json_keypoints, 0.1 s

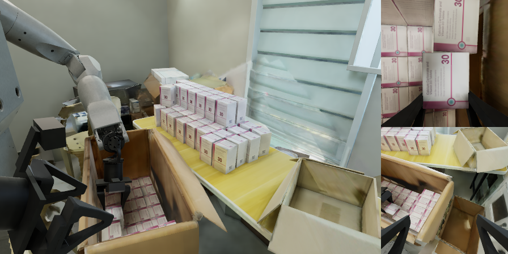R 350 -405 220, 76 37 -53, 44 -90 -1, 89. L 350 -94 -70, -12 -39 -91, -98 -8 17, 49. Camera 407 -699 457, 28 87 -40, 95 -30 0
{"right": {"points": [258.6, -450.3, 283.3, 326.1, -356.3, 220.0, 373.8, -454.4, 219.2]}, "left": {"points": [364.9, -47.0, 39.3, 316.2, -96.4, -64.5, 384.2, -90.9, -76.1]}}

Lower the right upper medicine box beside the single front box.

{"right": {"points": [258.6, -450.2, 283.2, 326.0, -356.2, 219.9, 373.7, -454.1, 219.1]}, "left": {"points": [364.5, -47.1, 37.8, 309.4, -96.8, -65.0, 389.8, -89.6, -78.9]}}
